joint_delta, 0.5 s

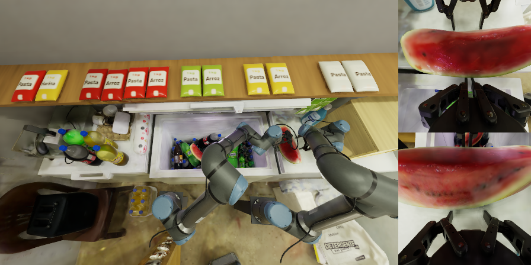R joints -115 -115 -105 -58 103 -124, 462 -594 536, -3 27 -96, 99 13 0, 80. L joints -135 -138 -75 -37 75 34, 438 -425 544, 5 -42 -91, -99 -12 0, 10. Camera 64 91 1627, 38 4 -92, 6 -100 -2

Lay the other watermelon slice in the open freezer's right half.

R499495497506499499499 L500500500500500500499
